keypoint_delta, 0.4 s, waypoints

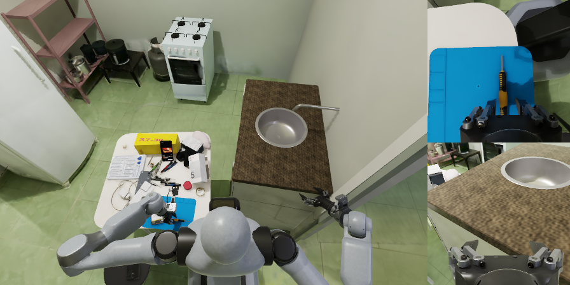R 463 1100 441, -31 60 74, 92 1 38, 90. L -266 1305 350, 19 98 -3, -11 -1 -99, 35. Camera 1328, -2 82 57, 100 3 0

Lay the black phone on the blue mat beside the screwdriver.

L478433490505500498502498508
